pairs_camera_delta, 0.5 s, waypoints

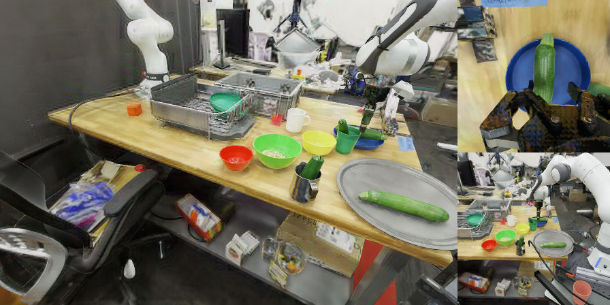R 532 -100 873, 1 85 53, -54 45 -72, 62. Camera 444, 2 -84 -55

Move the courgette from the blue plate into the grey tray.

position x=-2 y=+19 z=+29 rotation rx=+1.3 ry=-1.7 rz=+0.4 grip=-1
